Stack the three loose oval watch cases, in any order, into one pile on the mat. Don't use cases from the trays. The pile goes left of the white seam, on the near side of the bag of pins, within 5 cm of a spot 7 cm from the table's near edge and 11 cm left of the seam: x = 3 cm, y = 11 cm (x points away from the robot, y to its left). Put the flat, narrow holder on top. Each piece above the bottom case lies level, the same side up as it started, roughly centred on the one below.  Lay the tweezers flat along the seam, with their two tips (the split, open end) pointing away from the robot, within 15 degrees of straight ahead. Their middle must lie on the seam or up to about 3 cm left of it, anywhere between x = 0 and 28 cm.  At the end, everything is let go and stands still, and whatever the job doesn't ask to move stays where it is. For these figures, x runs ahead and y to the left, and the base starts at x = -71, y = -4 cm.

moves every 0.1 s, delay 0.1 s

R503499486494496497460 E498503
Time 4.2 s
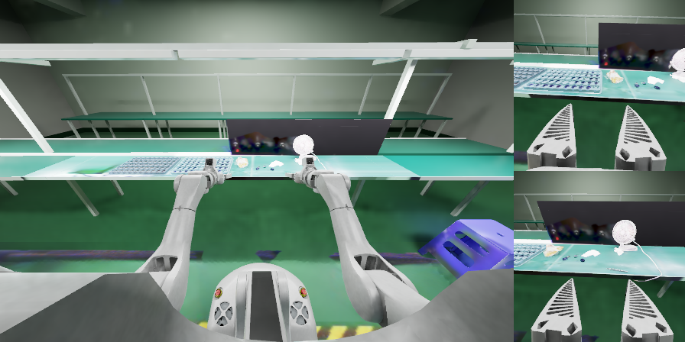C529 R561611440497546589600500503119e555587284 L447612438499547588600499502120e439587283 E500530

R505499472488492495460
R508495466486490493460
R508495466486490493464
R511496466490489494473
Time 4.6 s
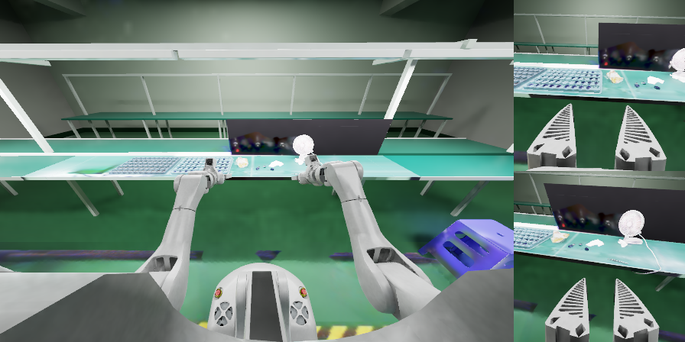C529 R563611427490561578599495516044e566586287 L447612438499547588600499502120e439587283 E500530

R508496480492494495495
R514500478488496492500e586460520
R515498469483494491500e593440526
R524495458480492489500e596426526
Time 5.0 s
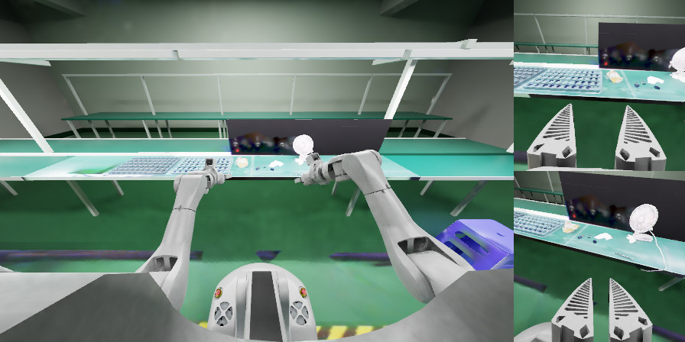C529 R559611421484567572596493528038e586579291 L447612438499547588600499502120e439587283 E500530

R533494448477490487500e594414524
R542492443476490487500e587405521
R549489443476491486500e576400517
R554484449479492487500e559402513
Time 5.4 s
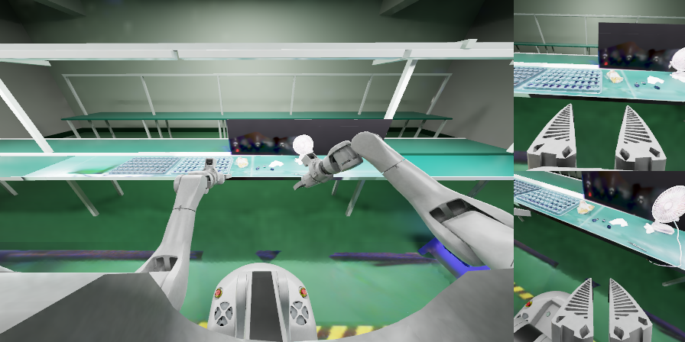C529 R561615400484587546587491549038e608555298 L447612438499547588600499502120e439587283 E500530

R550474463484494489500e541410509
R533471472487493492500e523422509
R519471477489492494500e510430510
R514471481490491494500
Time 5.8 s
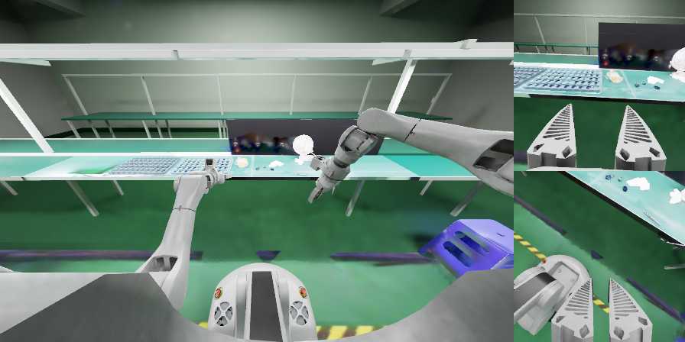C529 R572615383490597524580494559038e618532302 L447612438499547588600499502120e439587283 E500530

R506473498497495496500
R502481495497495496500
R505495480492494496500e496471505
R504490486494494496500
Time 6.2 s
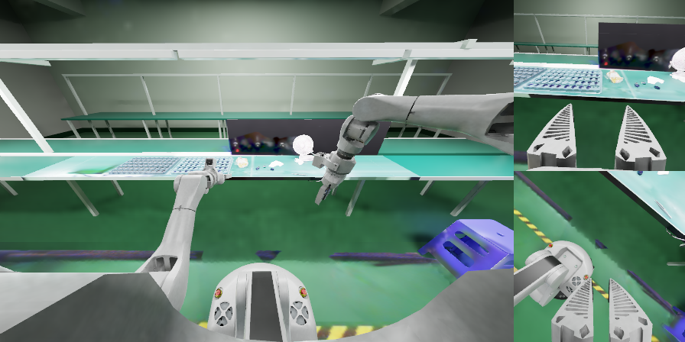C529 R575611376494599512575496566038e618518305 L447612438499547588600499502120e439587283 E500530

R500488498498496498500
R501495494497497498500
R504498489496497498500e496482502
R504497490496497498500e496480502
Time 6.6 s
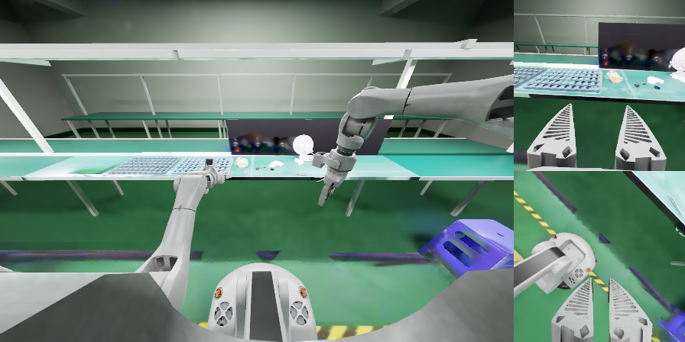C529 R576609372497600506571498570038e616511306 L447612438499547588600499502120e439587283 E500530

R500492499498497498500
R500495499499497498500
R501499495498498499500
R502500493497498499500e496483500
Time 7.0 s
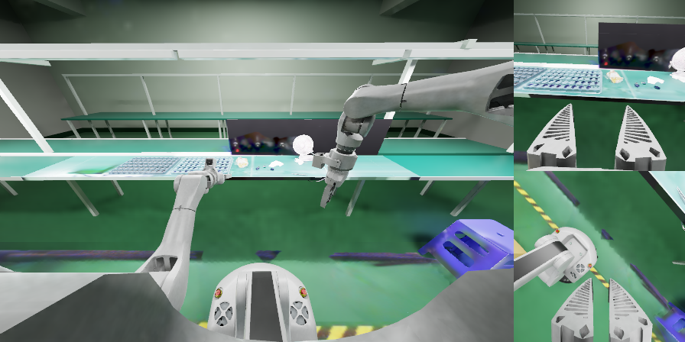C529 R576607370498600503569499573038e614506307 L447612438499547588600499502120e439587283 E500530

R503499494497498498500e494479501
R498492501
R497495501
Re498494500
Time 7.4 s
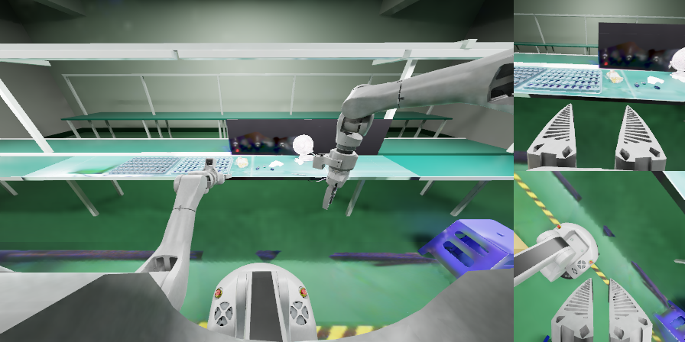C529 R577607369500600500567500574038e613501307 L447612438499547588600499502120e439587283 E500530

Re498495500
R499498502
hold
hold
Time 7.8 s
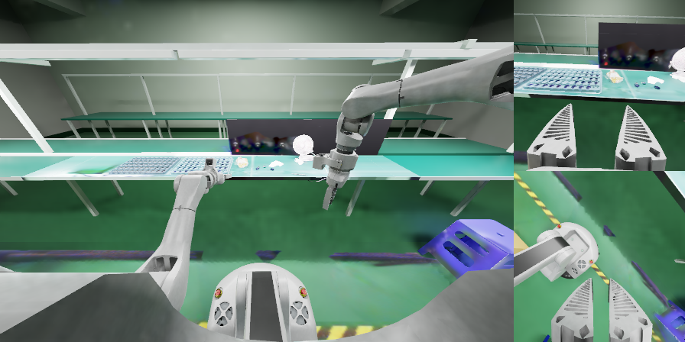C529 R577607368500600500567500574038e613500308 L447612438499547588600499502120e439587283 E500530

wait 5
B505501501
B510501502
B515502503
B519503503
B521504504
B522504504
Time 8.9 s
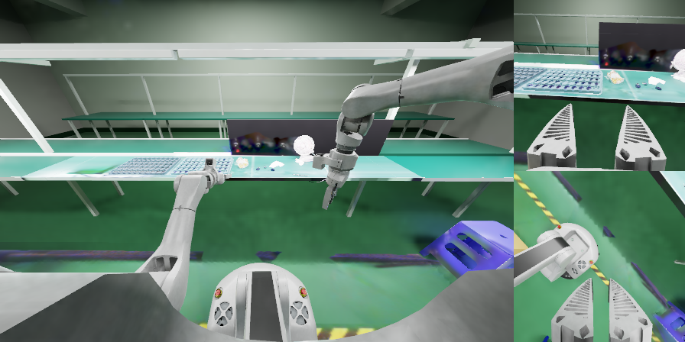C530 R576608368500600500567500574038e612501307 L446613437499547588600499502120e439588281 E500530

B522505504
B522505503
B522505503
B522505504
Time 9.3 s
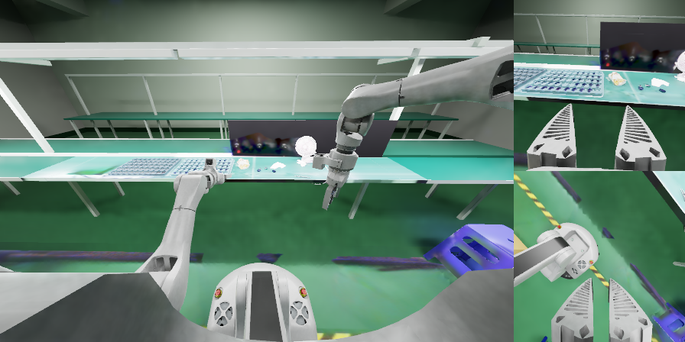C530 R574616369500600500567500574038e611509308 L444621438499547588600499502120e437596283 E500530

B522505504
B521505504
B521505504
B521505503
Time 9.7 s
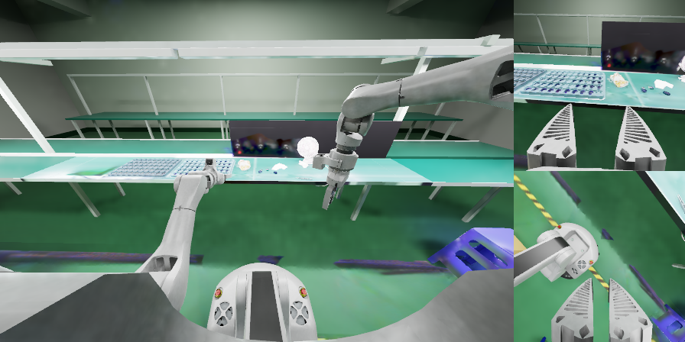C530 R575613371500600500567500575038e612507311 L445619440498547588600499503120e439594284 E500530

B522505503
B522505503
B522505504
B522505504
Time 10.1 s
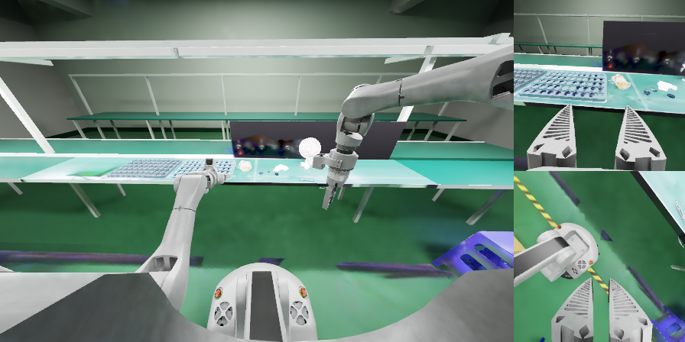C530 R575610371500600500567500574038e611504310 L446616441499547588600499502120e438591285 E500530

B522505504
B522505504
B522505504
B522505503
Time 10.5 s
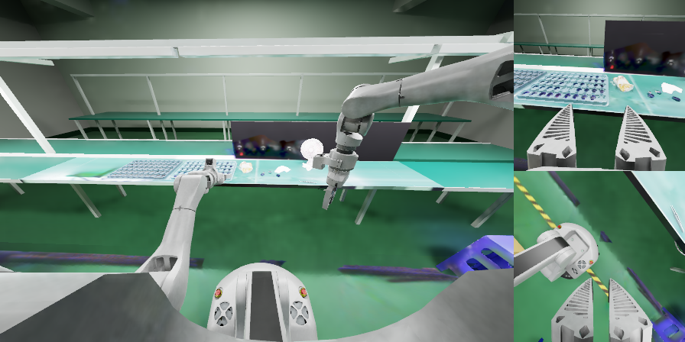C530 R575611370500600500567500574038e612504308 L446616439499547588600499502120e438591283 E500530

B522505503
B522505503
B521505504
B521505504
